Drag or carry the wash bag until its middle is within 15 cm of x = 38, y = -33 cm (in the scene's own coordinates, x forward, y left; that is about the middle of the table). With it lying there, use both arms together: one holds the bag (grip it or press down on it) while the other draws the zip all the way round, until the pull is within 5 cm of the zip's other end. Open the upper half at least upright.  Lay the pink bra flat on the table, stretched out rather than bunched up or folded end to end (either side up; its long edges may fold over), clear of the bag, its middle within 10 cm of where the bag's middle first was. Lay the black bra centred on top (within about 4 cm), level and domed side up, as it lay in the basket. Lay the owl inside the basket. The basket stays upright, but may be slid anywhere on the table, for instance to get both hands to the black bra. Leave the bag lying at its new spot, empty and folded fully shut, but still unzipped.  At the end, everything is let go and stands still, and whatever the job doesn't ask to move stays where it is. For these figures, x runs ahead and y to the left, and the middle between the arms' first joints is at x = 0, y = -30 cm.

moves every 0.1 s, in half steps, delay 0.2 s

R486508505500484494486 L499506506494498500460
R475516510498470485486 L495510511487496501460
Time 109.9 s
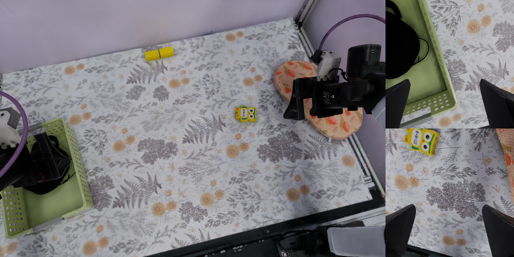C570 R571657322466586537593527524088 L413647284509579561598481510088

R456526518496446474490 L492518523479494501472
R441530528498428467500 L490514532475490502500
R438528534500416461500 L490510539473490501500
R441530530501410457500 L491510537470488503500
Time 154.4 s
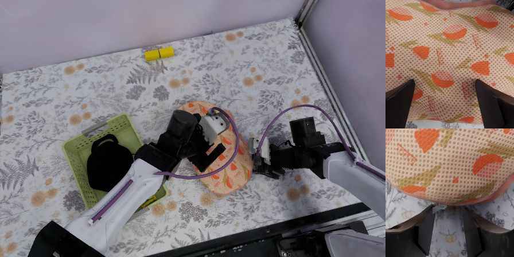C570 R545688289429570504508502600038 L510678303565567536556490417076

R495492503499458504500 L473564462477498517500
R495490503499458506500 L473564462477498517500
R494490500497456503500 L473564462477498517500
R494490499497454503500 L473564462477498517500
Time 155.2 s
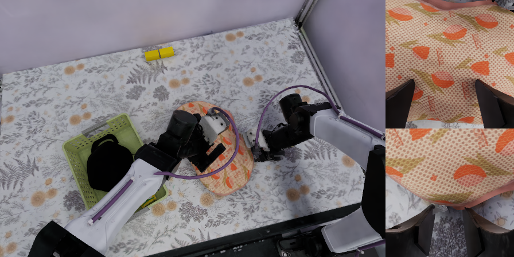C570 R545688298434573480472501596038 L510678303565567536556490417076

R482494508498452493500 L487534480487500509500
R476494514498458493500 L491524485490500508500
R472494513499470496500 L489526485490500508500
R471494509498480500500 L488528482490500508500
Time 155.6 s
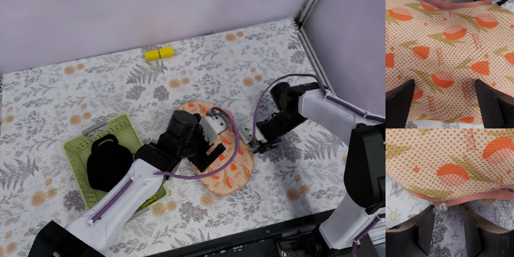C570 R543687304442575468452500588038 L510678303565567536556490417076

R479494495496488501500 L488528482490500508500
R485494486493492502500 L488528482489500510500
R488494481493494504500 L488528482489500510500
R489494477493494504500 L488528482489500510500
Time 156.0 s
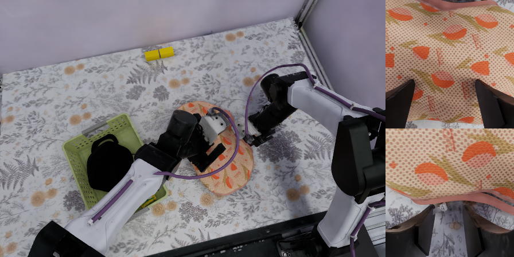C570 R541687309447578466445499583038 L510678303565567536556490417076

R489494477491496504500 L488528482489500510500
R489494477491496504500 L487528484490500508500
R491494479491496504500 L488528482489500510500
R492494482491498504500 L488528482489500510500
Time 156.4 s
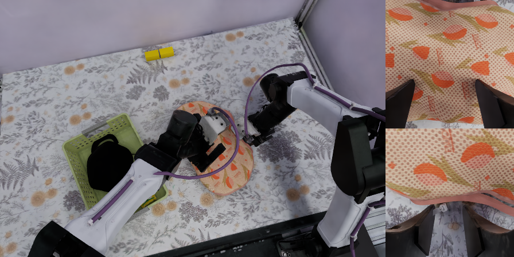C570 R540687308447578465444499583038 L510678303565567536556490417076

R497496487493500502500 L488528482489500510500
R498498491 L488528482490500508500
R500500494 L488528482490500508500
L488528482489500510500
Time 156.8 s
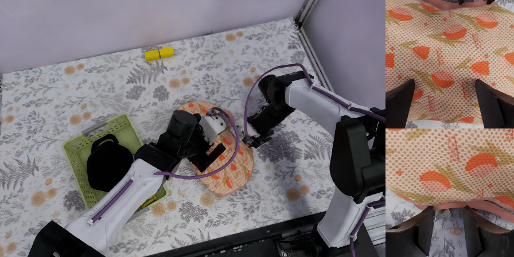C570 R539687306447576463443500582038 L510678303565567536556490417076

L488528482489500510500
L488528482489500510500
L488528482489500510500
L488528482489500510500
L488528482489500510500
L488528482489500510500
L488528482490500508500
L488528482489500510500
R515486508 L488528482489500510500
R529470518 L488528482489500510500
R539456524498502500500 L488528482489500510500
R547446533499504498500 L488528482489500510500
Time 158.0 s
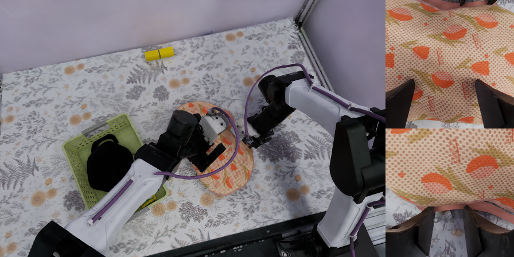C570 R539686306447575462443501582038 L510678303565567536556490417076

R541458525488526482500 L488528482489500510500
R531474510476548465500 L487528484490500508500
R521482499460576445500 L488528482490500508500
R518482501454598430500 L488528482489500510500
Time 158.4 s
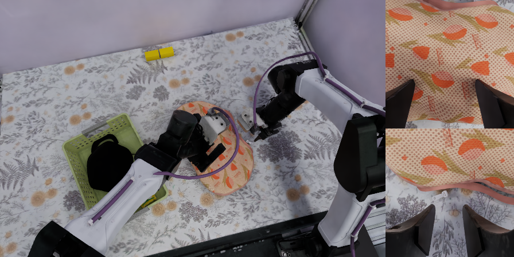C570 R543680310445575464448503585038 L510678303565567536556490417076

R515478508454616422500 L488528482489500510500
R514478512455630418500 L488528482489500510500
R514482516459640419500 L488528482489500510500
R513482520465646419500 L488528482489500510500
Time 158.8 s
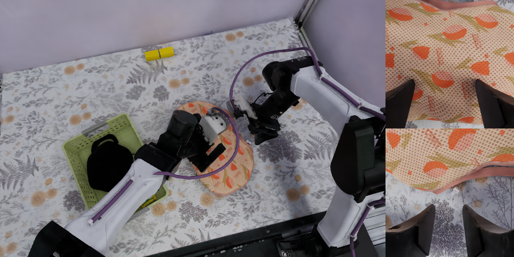C570 R544678307454581465492535593038 L510678303565567536556490417076

R512488524470650422500 L488528482489500510500
R510490525478654426500 L488528482489500510500
R507492529485656430500 L488528482489500510500
R507492529491658432500 L488528482489500510500
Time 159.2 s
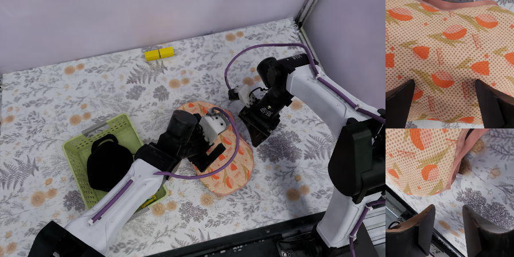C570 R544676306466589471562545565038 L510678303565567536556490417076

R508494525497658437500 L488528482489500510500
R508490525505656441500 L487528484490500508500
R507490529513646450500 L487528484489500510500
R507490537520636455500 L488528482489500510500
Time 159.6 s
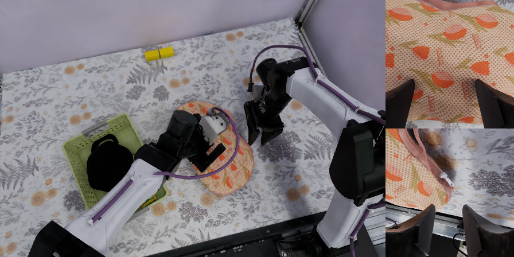C570 R544677305479595477598521500038 L510678303565567536556490417076

R507494539522618462500 L488528482489500510500
R509494539523606465500 L488528482489500510500
R510494540522586471500 L488528482489500510500
R511494538523572475500 L488528482490500508500
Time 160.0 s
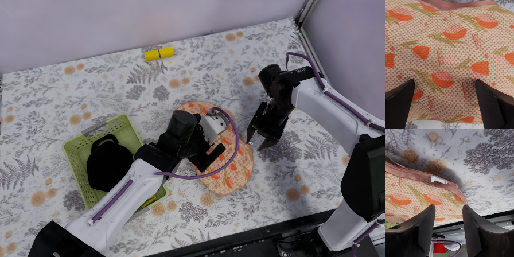C570 R544678305489598486582501443038 L510678303565567536556490417076

R513492536521550481500 L488528482490500508500
R514490533520532485500 L488528482489500510500
R514486533519516488500 L488528482489500510500
R515486531519508490500 L488528482489500510500
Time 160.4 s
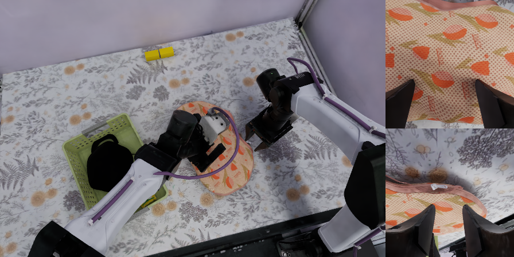C570 R544679306495599489561495421038 L510678303565567536556490417076

R515486529519506490500 L487528484489500510500
R513486528519504490500 L488528482490500508500
R512486524517502492500 L488528482489500510500
R510492517512500495500 L488528482489500510500
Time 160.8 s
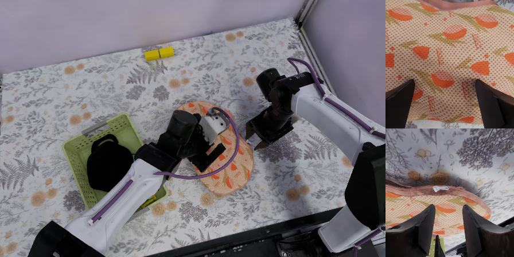C570 R544678307496600492557495418038 L510678303565567536556490417076

R506500510505500495500 L488528482489500510500
R503504505 L488528482489500510500
R502504500 L487528484490500508500
L488528482490500508500
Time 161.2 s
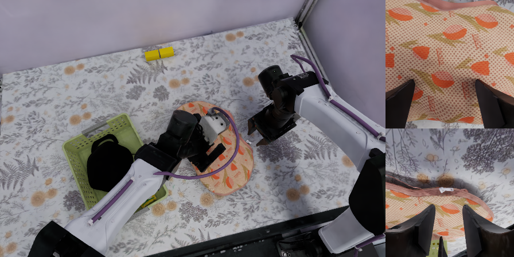C570 R546676309499600498556499417038 L510678303565567536556490417076

L488528482489500510500
L488528482489500510500
L487528484489500510500
L488528482489500510500
L488528482490500508500
L488528482490500508500
L488528482489500510500
R493516496498498501494 L488528482489500510500
R485528492500498502494 L488528482489500510500
R485538492 L487528484489500510500
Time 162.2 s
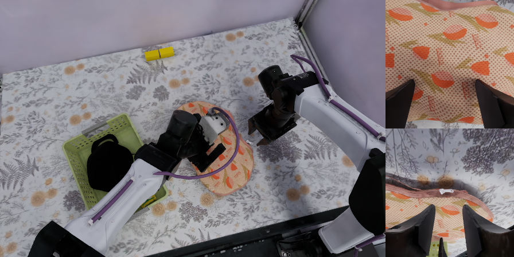C570 R546677309500600498556499417037 L510678303565567536556490417076

R488544491 L487528484489500510500
R494542499 L487528484489500510500
R498540501 L488528482490500508500
R498538501 L488528482489500510500
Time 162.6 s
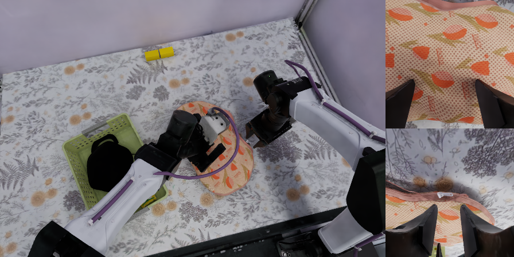C570 R544681308500600498557498418032 L510678303565567536556490417076

R498538501 L487528484489500510500
R498528501 L488528482489500510500
R498520501 L488528482490500508500
R498512500 L487528484489500510500
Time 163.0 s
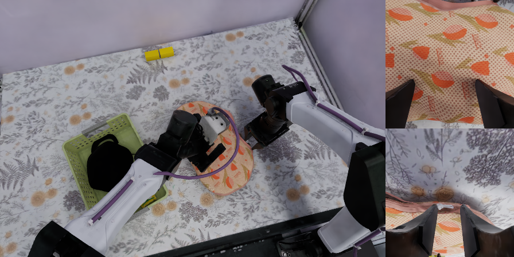C570 R544685308500600498557498418032 L510678303565567536556490417076

R499508498 L488528482489500510500
R499508496 L488528482490500508500
R499508496 L487528484489500510500
R499508496 L488528482489500510500
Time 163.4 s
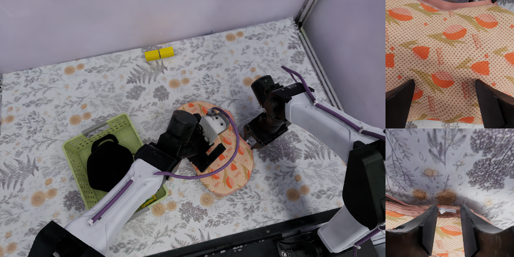C570 R544686309500600499557499418032 L510678303565567536556490417076

R499506496 L488528482489500510500
R499504498 L488528482489500510500
L488528482489500510500
L487528484489500510500
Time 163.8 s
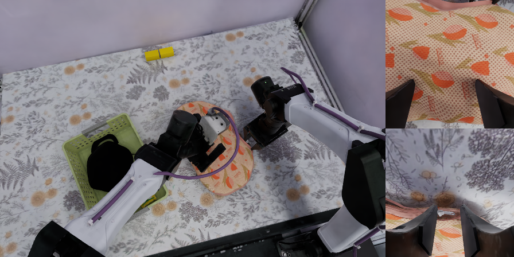C570 R544687308500600498557499418032 L510678303565567536556490417076

L487528484489500510500
L487528484489500510500
R502500500500500500488 L485536480487500511500
R502500500500500500488 L482542475484498513500
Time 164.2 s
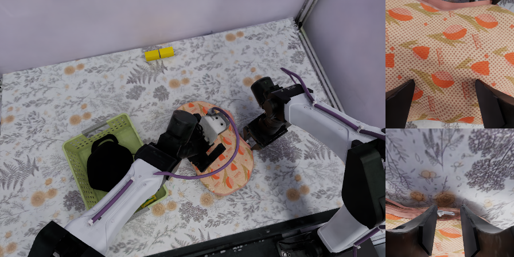C570 R544687308499600498557499418032 L510678303565567536556490417076

R496498509500500500491 L478550472482498514500
R490498516 L473558466479498517500
R479498534500506500500 L472562464477498517500
R466492551502512500500 L471566460475498518500
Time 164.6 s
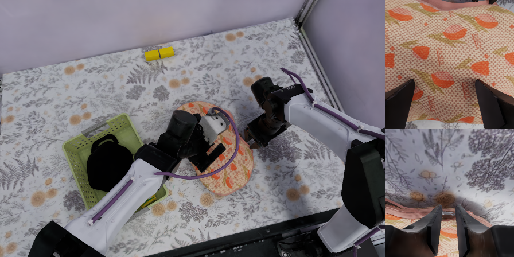C570 R544688308500600497557498418020 L510678303565567536556490417076

R461486562504522501500 L473564462477498517500
R459486562504528501500 L473564462477498517500
R460484566506528501500 L473564462477498517500
R459484570506524501500 L473564462477498517500
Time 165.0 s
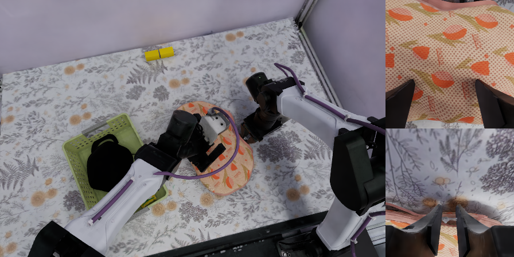C570 R541689313501600494552495415020 L510678303565567536556490417076

R458482574508514502500 L473564462477498517500
R458482576509504504500 L473564462477498517500
R457482580513490505500 L473564462477500517500
R454482585516478508500 L473564462477500517500
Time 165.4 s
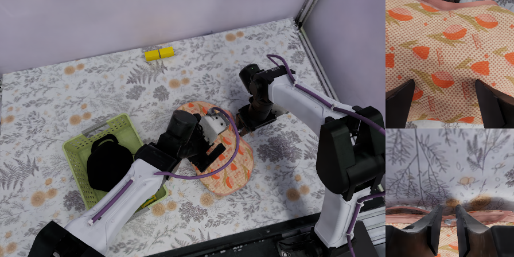C570 R538690320502600491543491410020 L510678303565567536556490418076

R453482589522458510500 L473564462477500517500
R450482590530442514500 L473564462477500517500
R445482587531424514500 L473564462477500517500
R441484586533410515500 L473564462477500517500
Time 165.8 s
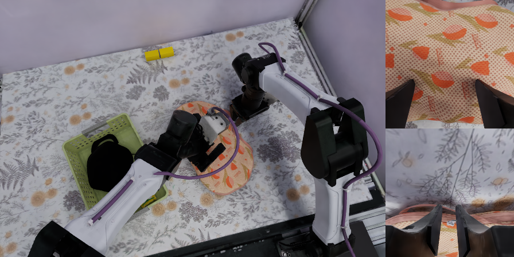C570 R534690328502600492552492415020 L510678303565567537556490418076

R431484586536412513500 L473564462477500517500
R424484578536418511500 L473564462477500517500
R419484566536426511500 L473564462477500517500
R412486560536432511500 L473564462477500517500
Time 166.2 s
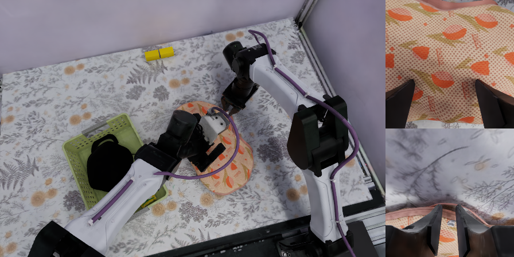C570 R527690338498600502580503440020 L510678303565567537556490418076

R403484550535434515500 L473564462477500517500
R396484542535436517500 L473564462477500517500
R393480532528438526500 L473564462477500517500
R390478528525440533500 L473564462477500517500
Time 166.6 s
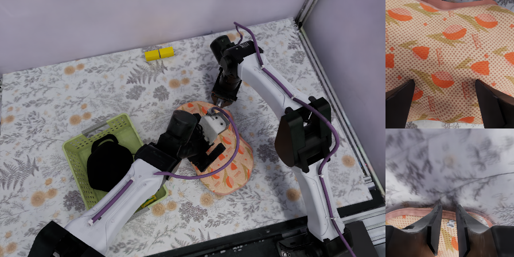C570 R519690345493599512594511467020 L510678303565567537556490418076

R390478519522434536500 L473564462477500517500
R390478511522428536500 L473564462477500517500
R388476502526420536500 L473564462477500517500
R384478493527416534500 L473564462477500517500
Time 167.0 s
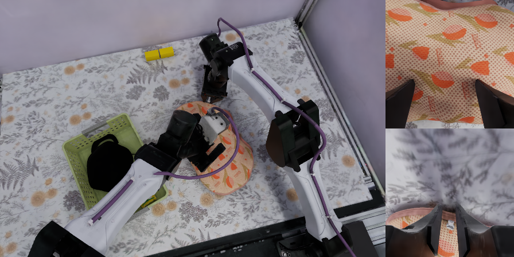C570 R509690348481597517597521492020 L510678303565567537556490418076

R385480481527414532500 L473564462477500517500
R384480470525412531500 L473564462477500517500
R389482457525410531500 L473564462477500517500
R395484451526408529500 L473564462477500517500
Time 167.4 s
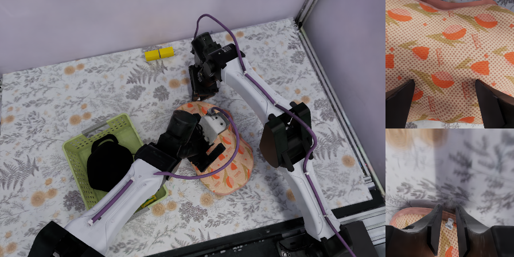C570 R499690348465592518592530527020 L510678303565567536556490418076

R404486438524404527500 L477554469481500516500
R413488428523402522500 L482544475484500513500
R424490417518404519500 L487534480487500509500
R433492407514408516500 L491524485492502508500
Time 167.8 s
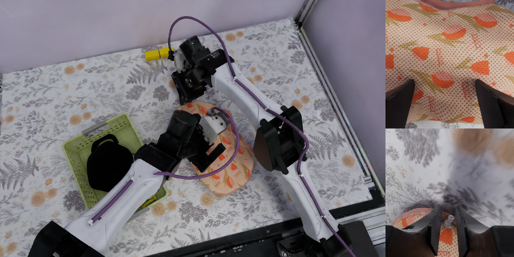C570 R488689345452586513572531562020 L510678303565567536556490418076

R447494408505426512500 L489526485490500508500
R460496415500444508500 L487528484490500508500
R476496432493464504500 L487528484490500508500
R490494452491476504500 L487528484490500508500
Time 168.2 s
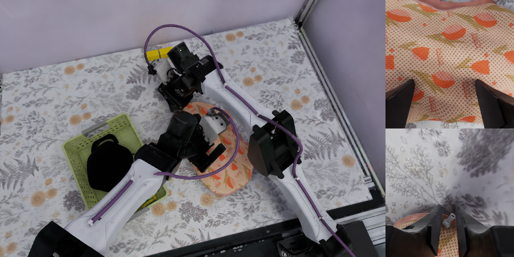C570 R479688337444583503543526587020 L510678303565567536556490418076

R499490465491484502500 L487528486490500508500
R500490469491488502500 L487528486490500508500
R499490471491490502500 L487528486490500508500
R499490471491492502500 L487528486490500508500
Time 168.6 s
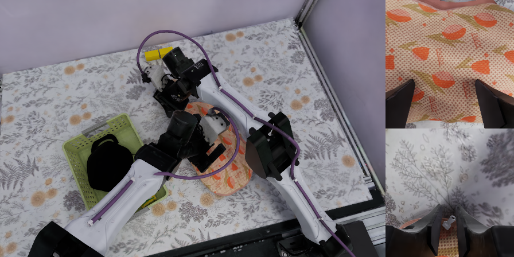C570 R477689334443582498534526590020 L510678303565567536556490418076

R501490473492492500500 L487528486490500508500
R502492478494494499500 L487528486490500508500
R503492482494498499500 L487528486490500508500
R502494486 L487528486490500508500
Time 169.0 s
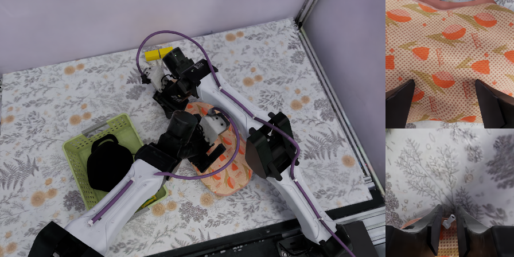C570 R477689333442581496531527591020 L510678303565567536556490418076

R503494486 L485528488490500508500
R503494488 L485528488490500508500
R502494490 L485528488490500508500
R501494490 L484528490490498508500
